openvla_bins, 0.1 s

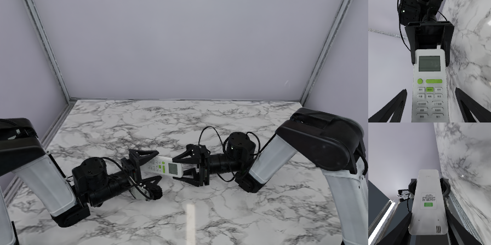R -20 131 642, -99 8 -10, 3 91 41, 54. L -83 129 655, 80 -29 52, 5 91 42, 85. Camera 638, 1 -76 -65

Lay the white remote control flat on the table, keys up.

128 128 128 128 128 128 36 128 128 128 128 128 128 230
